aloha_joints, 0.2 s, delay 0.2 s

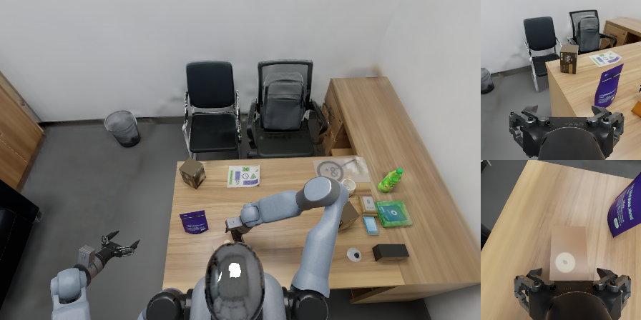R joints -127 -73 71 111 72 -17 -18, 319 44 45, -11 36 -93, 95 30 1, 103. L joints 131 -51 -111 -122 -51 35 51, 296 459 242, 74 -29 -60, -37 -93 -1, 103. Camera -89 -14 1349, 57 0 -82, -1 -100 -1
[2.292, -0.888, -1.939, -2.126, -0.886, 0.612, 0.898, 1.00, -2.217, -1.270, 1.242, 1.935, 1.264, -0.300, -0.317, 1.00]

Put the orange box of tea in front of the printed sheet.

[2.292, -0.888, -1.939, -2.126, -0.886, 0.612, 0.898, 1.00, -2.229, -1.260, 1.254, 1.934, 1.253, -0.308, -0.322, 0.33]
